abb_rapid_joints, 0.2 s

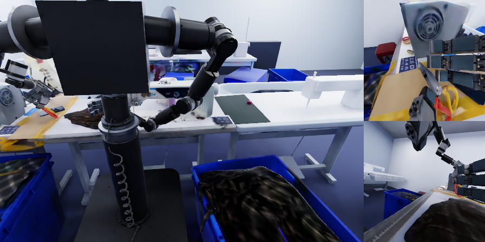R joints 113 -97 -118 -22 -2 -48 83, 227 174 126, -73 69 -2, -61 -63 48, 114, tips -110 -43 143, -160 -172 130, -135 -194 129, -107 -211 121. L joints -136 -2 10 130 26 -74 107, 366 575 106, -36 55 -76, 81 58 3, 7, tips -113 71 126, -99 99 119, -61 98 113, -41 119 108. Camera -812 -185 621, 87 -10 -49, -11 -99 0
T_ROB_R: MoveAbsJ [112.6,-97.3,-117.7,-22.2,-2.4,-47.6,82.8], vmax, fine, tool0;
T_ROB_R: g_MoveTo 114.0;
T_ROB_R: Set_thumb [-109.8,-42.8,143.4];
T_ROB_R: Set_index [-160.0,-171.8,129.7];
T_ROB_R: Set_middle [-134.7,-193.6,129.2];
T_ROB_R: Set_ring [-107.4,-211.3,121.4];
T_ROB_L: MoveAbsJ [-136.1,-2.0,9.6,130.2,25.9,-73.8,107.4], vmax, fine, tool0;
T_ROB_L: g_MoveTo 7.1;
T_ROB_L: Set_thumb [-112.8,70.9,126.4];
T_ROB_L: Set_index [-98.9,99.1,119.2];
T_ROB_L: Set_middle [-60.9,98.3,113.5];
T_ROB_L: Set_ring [-40.5,119.0,108.4];

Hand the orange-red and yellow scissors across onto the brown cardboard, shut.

T_ROB_R: g_MoveTo 113.7;
T_ROB_R: Set_thumb [-109.7,-42.9,143.3];
T_ROB_L: MoveAbsJ [-133.7,-0.8,12.1,129.0,31.8,-73.4,101.1], vmax, fine, tool0;
T_ROB_L: g_MoveTo 6.2;
T_ROB_L: Set_thumb [-112.3,70.3,127.0];
T_ROB_L: Set_index [-98.8,99.0,120.0];
T_ROB_L: Set_middle [-60.5,97.8,113.2];
T_ROB_L: Set_ring [-40.4,118.8,108.3];
